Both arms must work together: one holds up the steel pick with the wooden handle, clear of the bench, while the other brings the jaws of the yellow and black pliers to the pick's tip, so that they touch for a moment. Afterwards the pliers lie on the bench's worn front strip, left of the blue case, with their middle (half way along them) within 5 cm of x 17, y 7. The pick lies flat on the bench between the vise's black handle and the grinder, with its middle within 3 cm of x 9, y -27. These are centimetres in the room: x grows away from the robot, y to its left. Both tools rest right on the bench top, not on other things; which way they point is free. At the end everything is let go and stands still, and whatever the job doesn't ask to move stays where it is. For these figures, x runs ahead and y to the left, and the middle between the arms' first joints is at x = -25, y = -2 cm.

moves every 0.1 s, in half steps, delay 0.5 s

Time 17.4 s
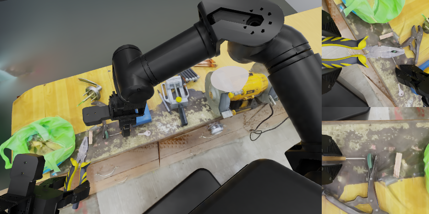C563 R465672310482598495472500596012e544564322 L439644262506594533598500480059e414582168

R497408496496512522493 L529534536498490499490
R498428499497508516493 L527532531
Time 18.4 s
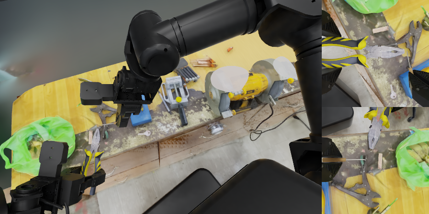C563 R466647310467594493481501598008e560556327 L446651271505594533599500486059e412584177

hold
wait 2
L500498504
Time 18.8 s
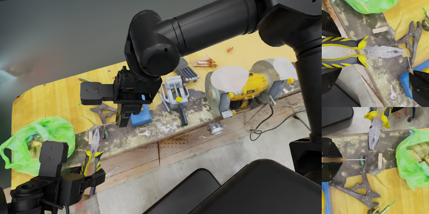C563 R466646310466594493481500598008e560556327 L446651271505594533599500487059e412584177

L502498510
L505498518
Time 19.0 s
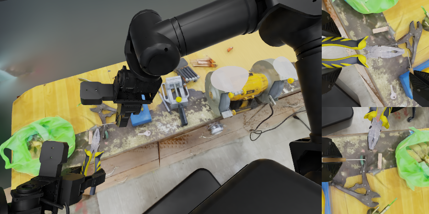C563 R466646310466594493481500598008e560555327 L446651271505594533599500487059e412584177

L506496520
L506502520
L502508519
L502512514
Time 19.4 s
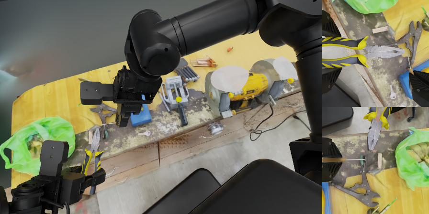C563 R466646310466594493481500598008e560555327 L446651272505595532599500487059e412584178

L502514510
L501512507
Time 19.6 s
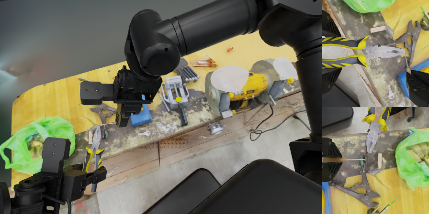C563 R466646310466594493481500598008e560555327 L447651273505595532599500487059e411584180

L501508503
L501506503
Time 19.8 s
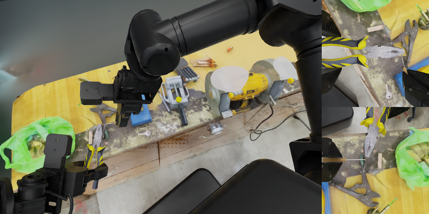C563 R466646310466594493481500598008e560555327 L448651276505594533599500487059e411584182

L499508502
L499506502
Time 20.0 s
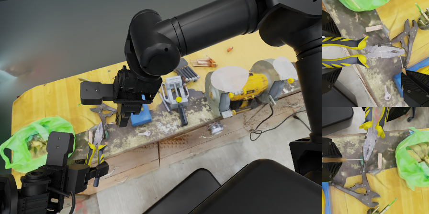C563 R466646310466594493481500598008e560555327 L448653277504594533599500487059e411584184

L500504500
hold
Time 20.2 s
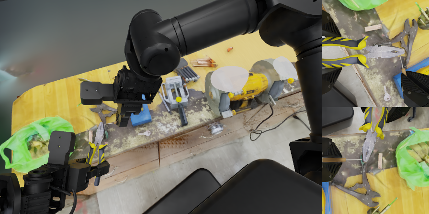C563 R466646310467594493481500598008e560555327 L448654278504594533599500487059e411584184

hold
R521502501503502495493 L499490484499502502490
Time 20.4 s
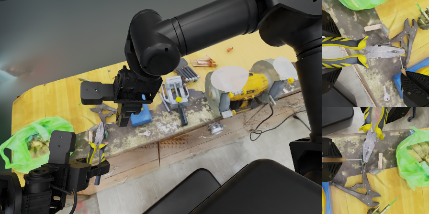C563 R466646310467594493481500598008e560555327 L448654278504594533599500487059e411584185

R543506507505502489493 L497480470499504502490
R581506521513512473493 L493490488499522506490
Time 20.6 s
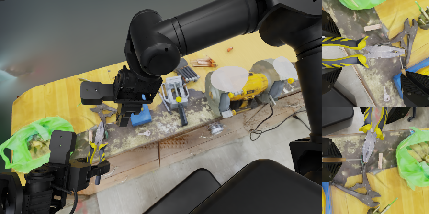C563 R466646310467594493481500598008e560555327 L448654278504594533599500487059e411585185

R610506526519522460493 L492502512499538511490
R621500524516536466493 L495514529498540510490
R629502526514548476493 L496522536497536507490
R640508527510558483493 L499522535495534506490
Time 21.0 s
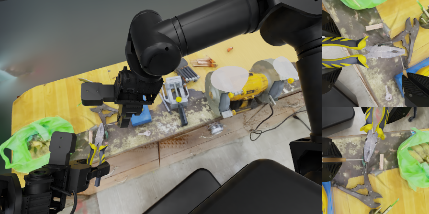C563 R468646309468595494481500598008e560554326 L448654276504595532599500486059e411584184

R640510522509564491493 L501520531493534506490
R640514522509570495493 L501520531493538506490
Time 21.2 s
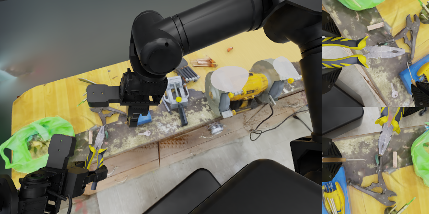C563 R478647310479598499487498599008e561551325 L447654275505595531597503475059e411584185

R637518519507572499493 L502522528491540505490e504470542
R622522518508574502493 L502522523486546507490e507460550
